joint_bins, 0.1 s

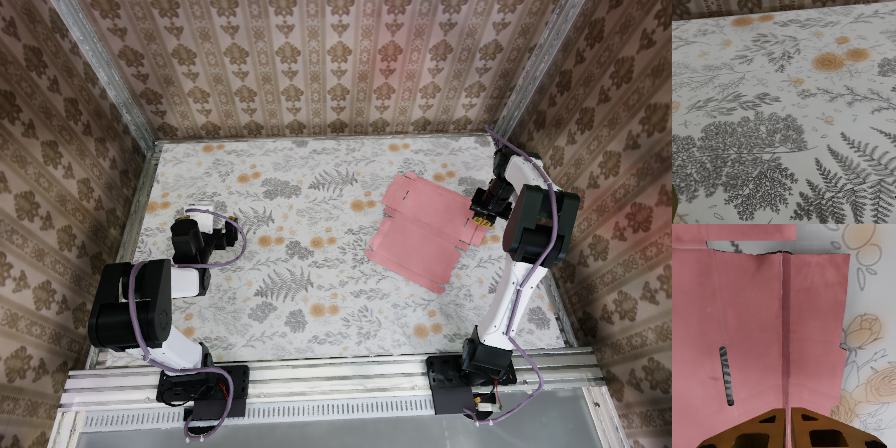R joints -17 124 96 -64 0 15, 389 -420 39, -4 1 -100, -53 -85 1, 0. L joints 3 91 23 45 2 5, 393 322 85, 91 2 -41, -1 -100 -6, 93. Camera -146 25 935, 52 -3 -86, -5 -100 1

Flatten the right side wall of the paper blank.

128 128 126 131 128 128 0 128 128 128 128 128 128 255
